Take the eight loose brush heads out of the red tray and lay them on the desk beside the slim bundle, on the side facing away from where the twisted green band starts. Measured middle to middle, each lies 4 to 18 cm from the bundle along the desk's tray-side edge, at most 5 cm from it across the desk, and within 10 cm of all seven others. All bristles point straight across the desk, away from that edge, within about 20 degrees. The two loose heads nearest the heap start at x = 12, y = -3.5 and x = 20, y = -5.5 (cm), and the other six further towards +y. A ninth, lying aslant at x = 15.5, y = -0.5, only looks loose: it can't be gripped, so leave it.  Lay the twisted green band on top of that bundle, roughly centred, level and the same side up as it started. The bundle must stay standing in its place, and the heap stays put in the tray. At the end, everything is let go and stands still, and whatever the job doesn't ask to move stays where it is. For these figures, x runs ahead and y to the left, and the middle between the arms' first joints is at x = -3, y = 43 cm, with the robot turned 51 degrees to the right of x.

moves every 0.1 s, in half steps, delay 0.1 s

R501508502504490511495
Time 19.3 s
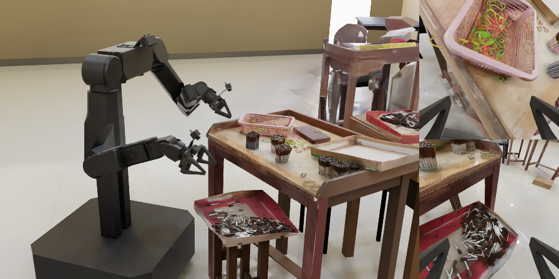C520 R502677645587536466464498407099e390687675 L524664760572563471495463407099e480662834

R504514505506478523495
R505506492501474527490
R508506486500476528490
R506512494500476528490
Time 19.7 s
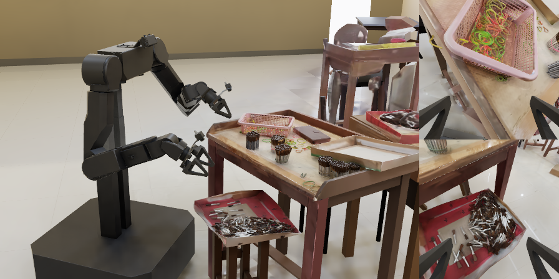C520 R502680646583552481478499402089e391685667 L524664760572563471495463407099e480662834

R506516498500474530490
R508516497498474530490
R508516493498476529490
R508518497498476529490
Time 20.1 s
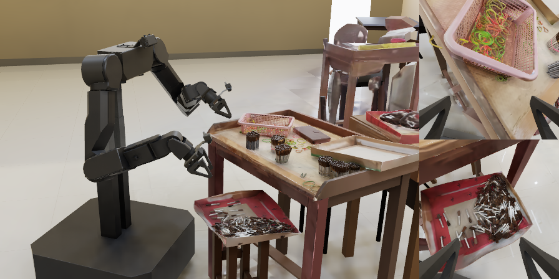C520 R503683647573568497497498400072e396681654 L524664760572563471495463407099e480662834

R505520496496476531490
R507518495494474530490
R508516493494474530490e536450425
R504520494492476531490e538442422
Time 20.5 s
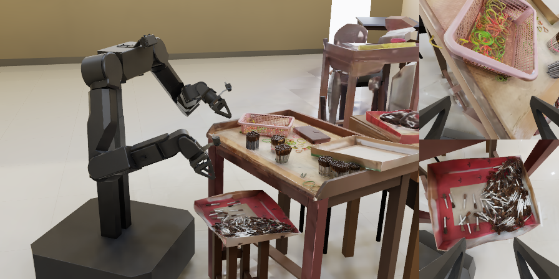C520 R504686649557582509517499401056e403675644 L524664760572563471495463407099e480662834

R502522487486476533490
R502522495490476531490
R506520498491476529490e549444448
R505520496489476529490e548436444
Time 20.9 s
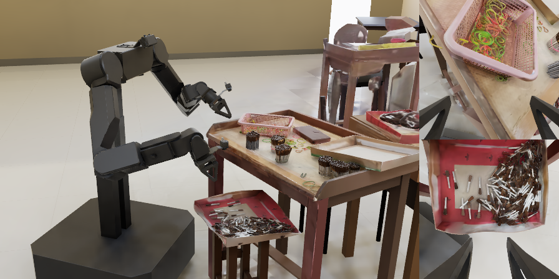C520 R505689650537592513535500406040e412666633 L524664760572563471495463407099e480662834

R499520479481476530490
R502520489485478529490
R501522496483476530494e564410449
R498520484479476529500e568402454
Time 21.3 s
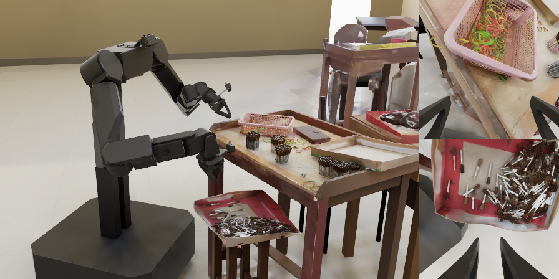C520 R506693652516598511552501414025e423654624 L524664760572563471495463407099e480662834

R500516477476478528500
R504520488485472518500
R508522499495464508500e542454493
R512522504499464503500e541454496
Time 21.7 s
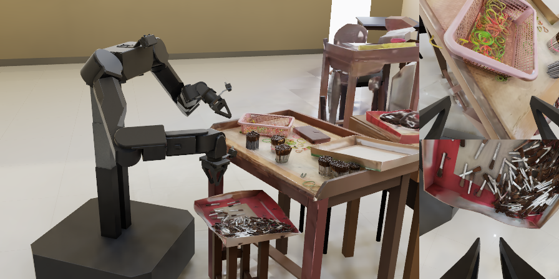C520 R506696650501600502568500426023e434639619 L524664760572563471495463407099e480662834

R512514498494462502500
R513514495496464501500
R516520503496462501500
R519518510496462501500e548468514
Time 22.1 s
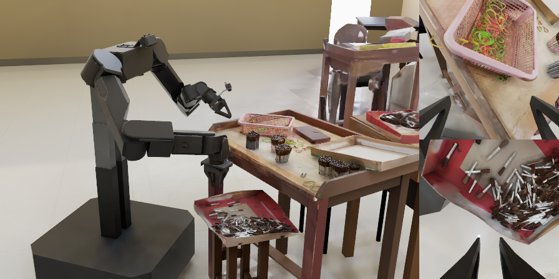C520 R508699651501600501586500449023e440633619 L524664760572563471495463407099e480662834

R518516508498462501500e548466514
R516512498494460500500
R515516501496464501500
R515518507497464503500
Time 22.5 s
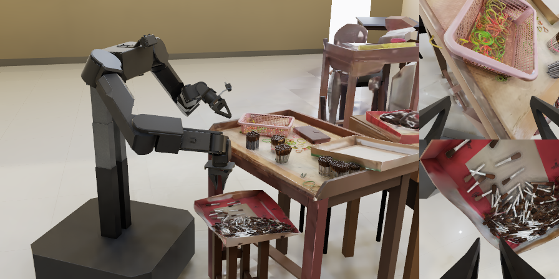C520 R511702652501600501597499476023e448629622 L524664760572563471495463407099e480662834

R519514510498464501500
R521512510498462501500
R519512510500462500500
R522508513499464498500
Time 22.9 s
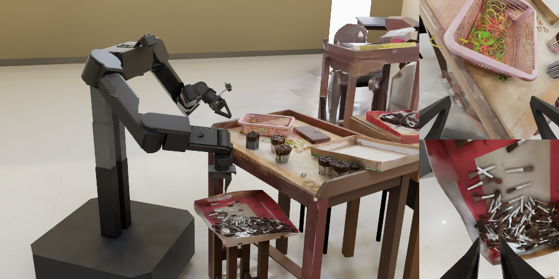C520 R513706653500600499600500504023e454628626 L524664760572563471495463407099e480662834

R520504514500462500500e543458518
R516508513498458501500e548444521
R516506509493456498500
R512512515496456499500
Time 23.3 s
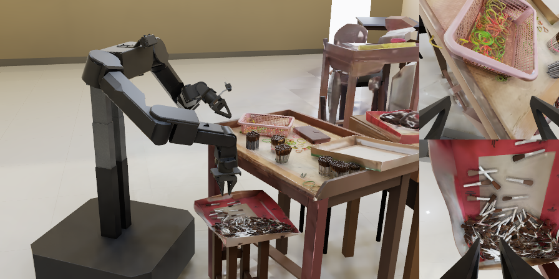C520 R517708655500600501595499530023e461622630 L524664760572563471495463407099e480662834

R508516516496456501500
R509512514496458501500
R512510510496458499500
R512512509496458499500
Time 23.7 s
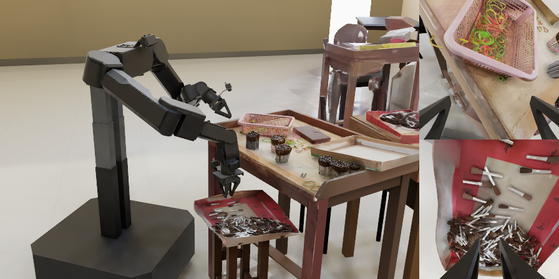C520 R519711657501600501583499556023e468616635 L524664760572563471495463407099e480662834

R510514511496458501500
R511514513496458499500
R514512510496458499500
R513512506496460501500
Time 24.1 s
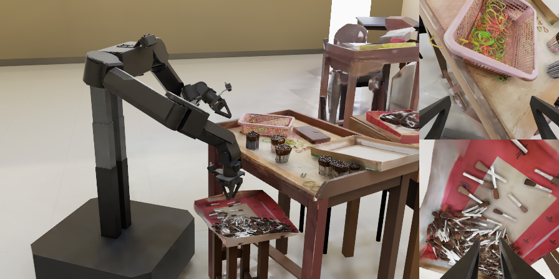C520 R521715659501600500562499578023e472613639 L524664760572563471495463407099e480662834

R516512503496460499500
R518512502497460497500e503514509
R515512501496462499500e499520503
R510520509502466499500
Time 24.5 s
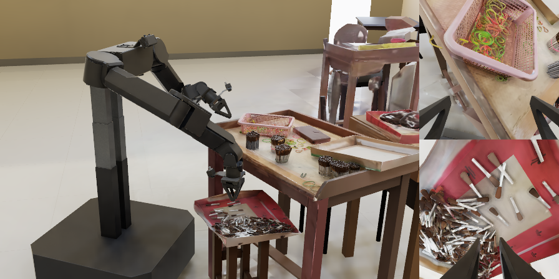C520 R525716661502600499535500594023e474613643 L524664760572563471495463407099e480662834

R502528506500464500500
R503526503496462501500
R508524505496462501500e499530509
R509524507496462501500e496536506
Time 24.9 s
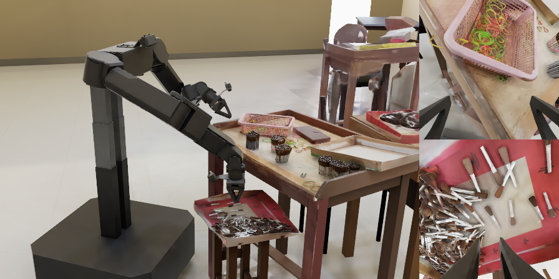C520 R527719662503600499507500600023e475615644 L524664760572563471495463407099e480662834

R507528512504468501500
R508524504498466501500
R511516502496470501500
R508516504498478501500e496526508
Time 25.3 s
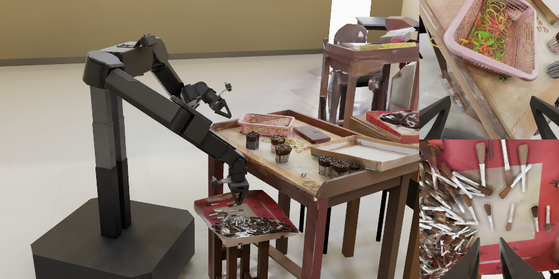C520 R529722664503600502481499598023e475619645 L524664760572563471495463407099e480662834

R506516500497484499500e492530503
R503522508504492501500
R503520501498488501500
R506512500496492499500
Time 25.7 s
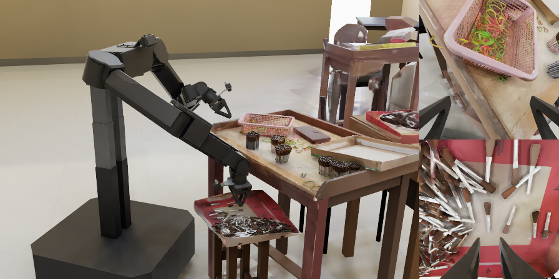C520 R531724664503600502469499595023e475622647 L524664760572563471495463407099e480662834

R501510508
R496510506e496516501
R496510501e493516498
R493510505
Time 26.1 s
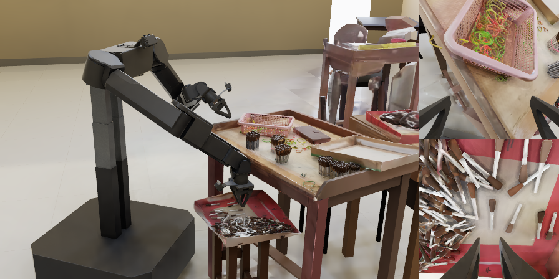C520 R532724665504600500466501594023e475623648 L524664760572563471495463407099e480662834

R495508498
R497504497
R497504497
R498504501
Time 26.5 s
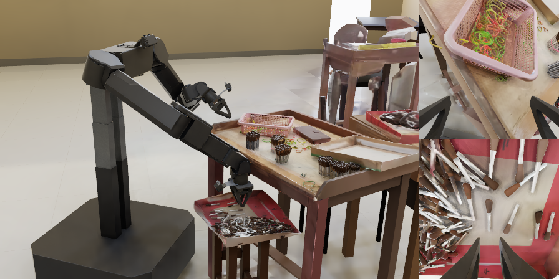C520 R532725665503600501466501594023e475624648 L524664760572563471495463407099e480662834

R498504501
hold
hold
hold
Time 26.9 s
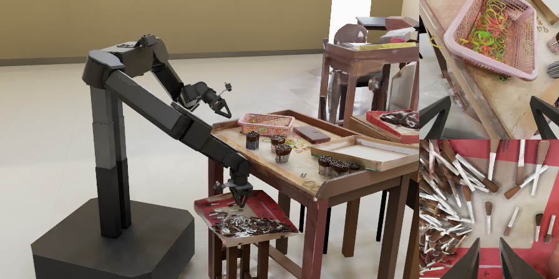C520 R531726665503600500466501594023e475625648 L524664760572563471495463407099e480662834

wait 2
R497512499
R497524499
R494536496
R496538501
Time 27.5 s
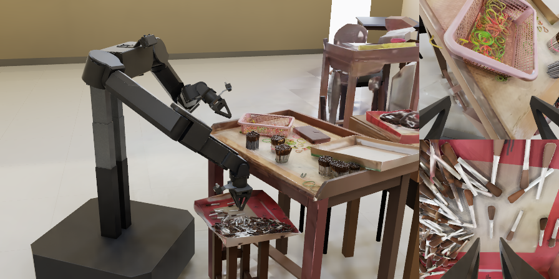C520 R530728664503600500467501594023e474627649 L524664760572563471495463407099e480662834

R500530506
R501524504
R503518501
R503516501
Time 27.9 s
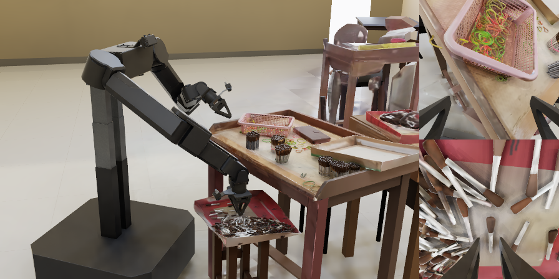C520 R530734664503600501467500594023e475631652 L524664760572563471495463407099e480662834

R501512504
R501510504
R499508504500500500495
R498508507500500500495
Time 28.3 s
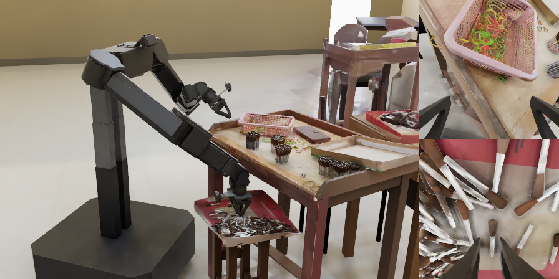C520 R531735664503600501467500594023e475632653 L524664760572563471495463407099e480662834

R496508506501500502490
R496508506501500502491
R496508506500500500492
R493508505501500502495
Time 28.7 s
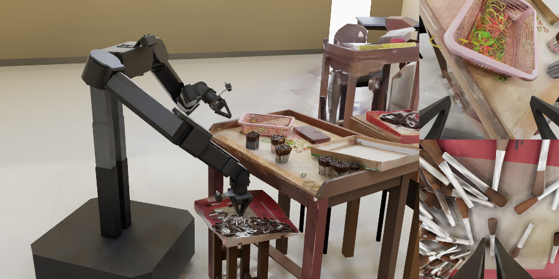C520 R531735664503600501467500594010e475632654 L524664760572563471495463407099e480662834

R493506505501500502495
R494508502
R494508502
R494508502
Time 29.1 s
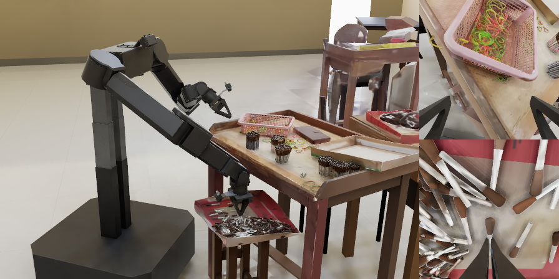C520 R531735664503600501467500594002e475632654 L524664760572563471495463407099e480662834

R494506502e494508496
R492488501e491494480
R492472503
R478450499503512501500
R476432487502530499500
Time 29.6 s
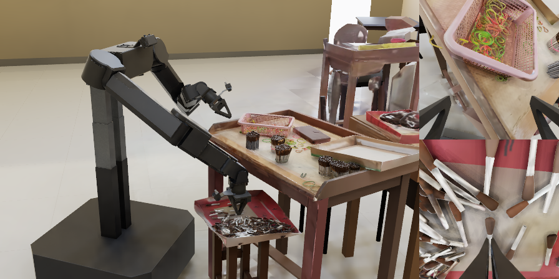C520 R529734665502600499470501595002e474632651 L524664760572563471495463407099e480662834

R489442493505518496500
R503464503505502496500
R510480511
R514482510
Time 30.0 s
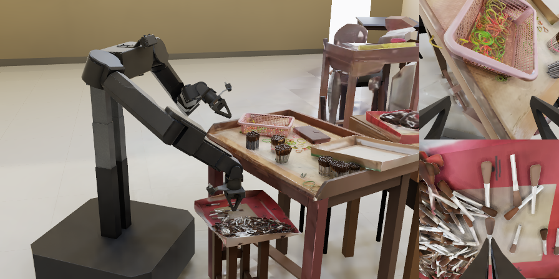C520 R525729662501600499481501598002e470628643 L524664760572563471495463407099e480662834

R515482505
R514482503
R514482503
R511486502
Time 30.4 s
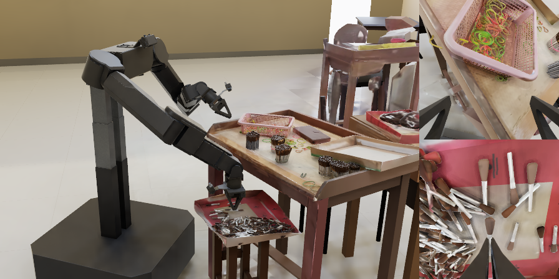C520 R525728663502600500481501598002e470627643 L524664760572563471495463407099e480662834

R504494501
hold
hold
R487484498500516500500
R476466498500532500500
